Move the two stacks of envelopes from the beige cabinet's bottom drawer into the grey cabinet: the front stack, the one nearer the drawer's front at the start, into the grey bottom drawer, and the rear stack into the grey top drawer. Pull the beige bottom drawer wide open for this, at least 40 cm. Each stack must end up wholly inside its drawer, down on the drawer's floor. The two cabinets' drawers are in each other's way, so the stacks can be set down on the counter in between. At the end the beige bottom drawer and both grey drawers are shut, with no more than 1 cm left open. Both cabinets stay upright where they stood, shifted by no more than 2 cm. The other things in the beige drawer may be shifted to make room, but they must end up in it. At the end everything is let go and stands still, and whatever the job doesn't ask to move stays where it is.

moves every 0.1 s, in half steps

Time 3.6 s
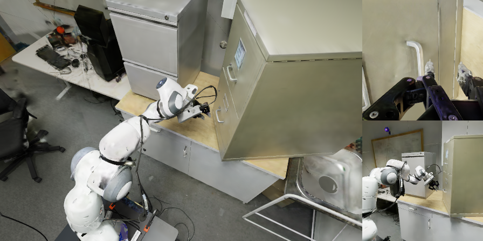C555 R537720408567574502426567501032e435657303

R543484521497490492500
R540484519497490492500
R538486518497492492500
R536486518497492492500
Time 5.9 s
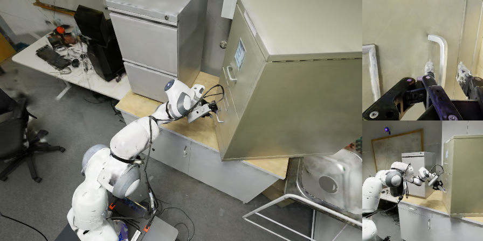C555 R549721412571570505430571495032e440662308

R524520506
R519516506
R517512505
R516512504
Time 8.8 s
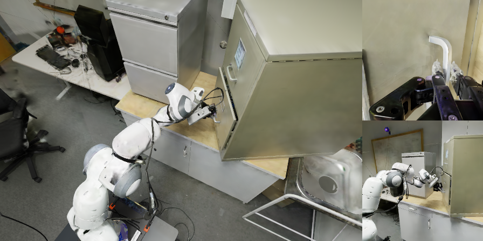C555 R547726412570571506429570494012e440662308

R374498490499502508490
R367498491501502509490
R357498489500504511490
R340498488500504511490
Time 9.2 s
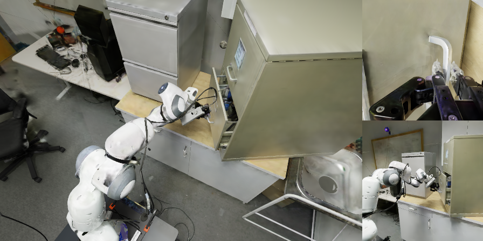C555 R538726412569572506428569494012e436659305

R355498488500504511490
R371498491500504511490
R365498490500504511490
R354498490500504511490
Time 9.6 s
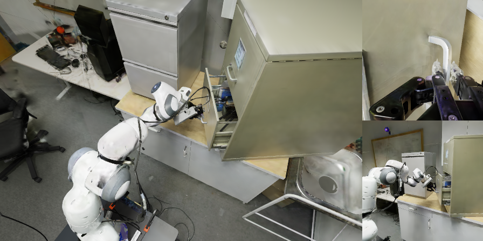C555 R529726411567574505426567493012e432656303

R340498488499502513490
R354498490499502513490
R371498491500502511490
R365498490500502511490
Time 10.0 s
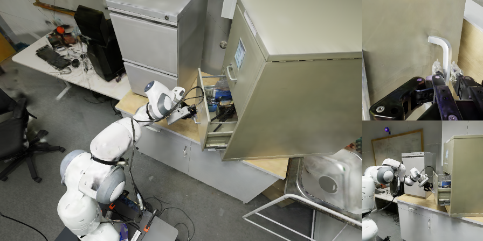C555 R519726410565576505424565493012e429654300

R354498490502502512490
R340498488502502512490
R352498489500502511490
R371498491501502509490
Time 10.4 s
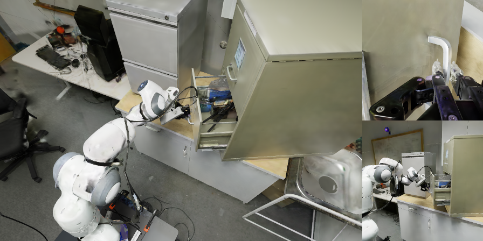C555 R510726410563578505423563493012e426652297

R365498490501502509490
R354498490502502512490
R340498488501502513490
R354498490502502512490
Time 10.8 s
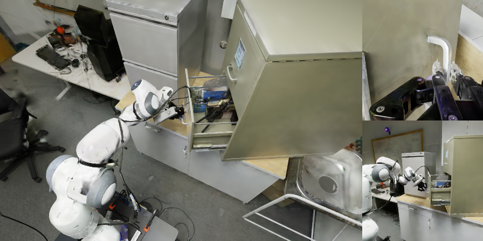C555 R501726409560580504421561493012e423651295

R373498492501502509490
R367498491501502509490
R356498491502502510490
R342498489502502512490
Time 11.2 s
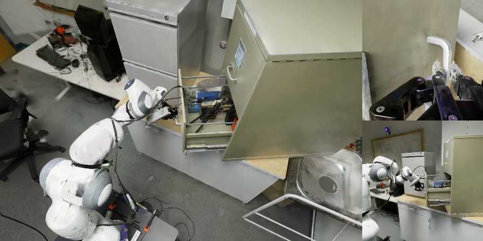C555 R492726408559581504419559493012e420650293

R356498491502502510490
R375498492501502509490
R367498491502502510490
R358498492502502510490
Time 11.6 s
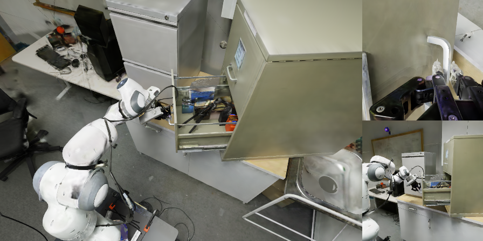C555 R482726408556583503418556493012e417649291

R343498490502502512490
R358498492502502510490
R375498492502502510490
R369498492502500510490
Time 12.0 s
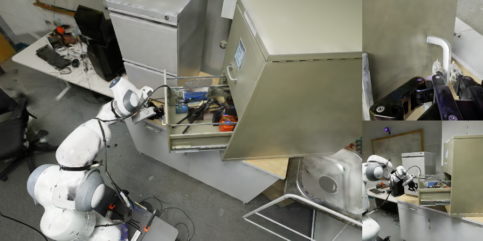C555 R473726407554584502416554493012e415648289

R358498492504500510490
R343498490503502512490
R358498492502502510490
R377498493503502508490
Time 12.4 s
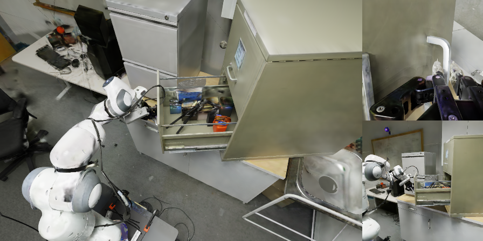C555 R463726406552586502415552493012e413648288

R371498493502500510490
R361498490504500510490
R345498491503500512490
R358498492504500510490
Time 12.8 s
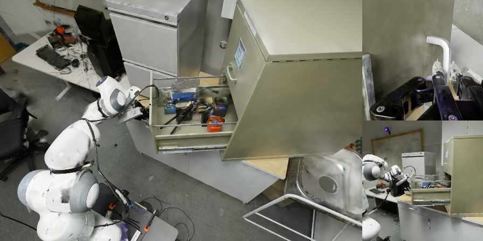C555 R454726405550587502413550493011e411647286

R348498489505500509490
R341498491504500506490
R356498491504502506490
R367498491504502506490
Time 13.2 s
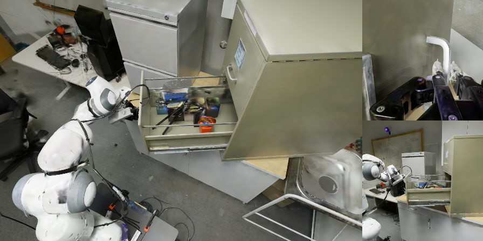C555 R442726405549587502413549492011e409647285

R379498494504500506490
R419498496505500504490
R455498498505500504490
R471498501505500504531
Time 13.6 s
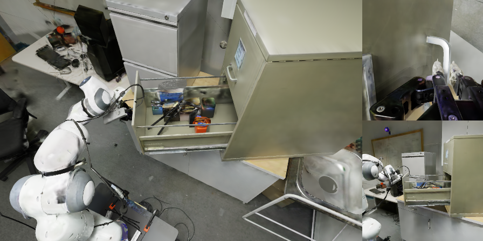C555 R437726404548588502413548492012e408647285

R480498500505500504531
R477490499505502504529
R476486485499504502520
R463462480497504501510
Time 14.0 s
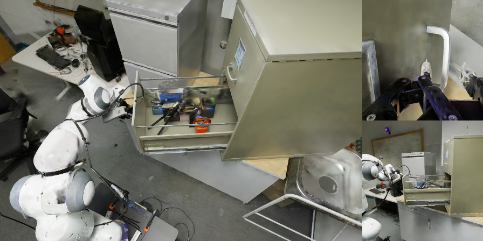C555 R436724407547588506412547493041e408647284

R450440474
R438404467498512504500
R431376462502522505500
R441358466509534508500
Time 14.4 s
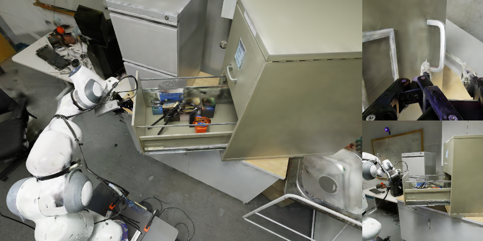C555 R430709408546589507411546499042e407647283

R452352471513542510500
R470356479517548512500
R482362486516550513500
R492368494518552514500
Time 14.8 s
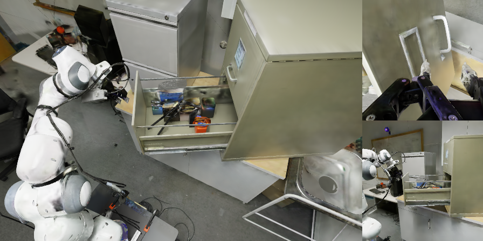C555 R428685407544589510411541522042e407647283

R497374503519554517500
R501378509518554519500
R502378512518554519500
R496420509510540513500
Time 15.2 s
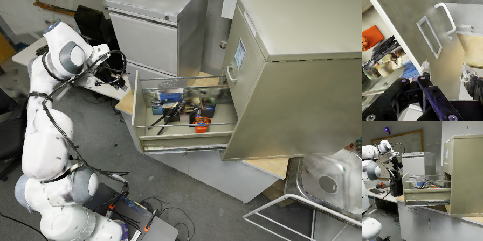C555 R431664409539591513417529547042e409648290

R491460507503526508500
R484494502496516505500
R481508494493512501500
R481510488492510499500
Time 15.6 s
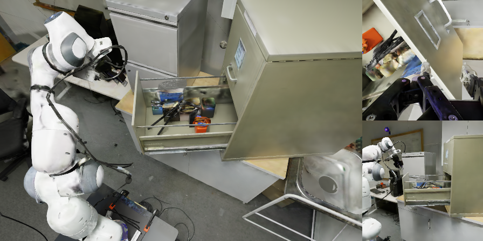C555 R431660411536592513418525552042e411650297

R481508483493508497500
R483506484494506498500
R490502487
R499502491
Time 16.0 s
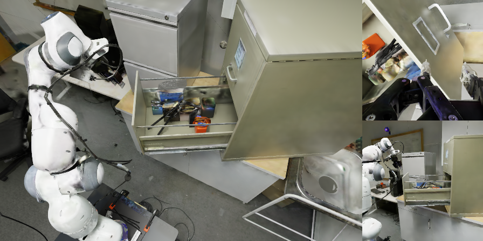C555 R428661409537592509420527554042e410651298

R504502495
R503502497
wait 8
R532500501508508501500
R561496504516516504500
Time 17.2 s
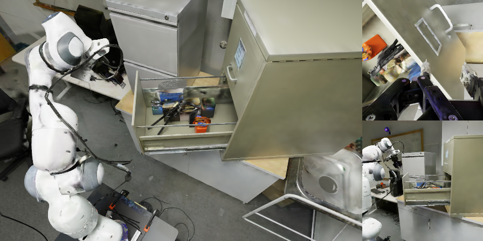C555 R431661409538592509422527556042e411651298

R574494505520518504500
R582498507523522508500
R580500506527522509500
R573504507527522509500
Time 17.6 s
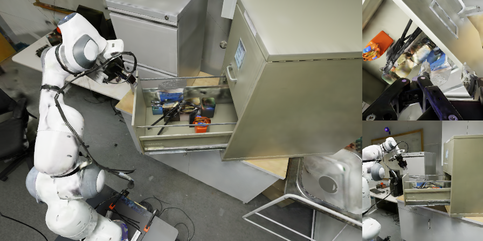C555 R445660411538591514428519567042e413650295

R575508508524524510500
R574510510524524510500
R574512514524524510500
R576516520524524510500
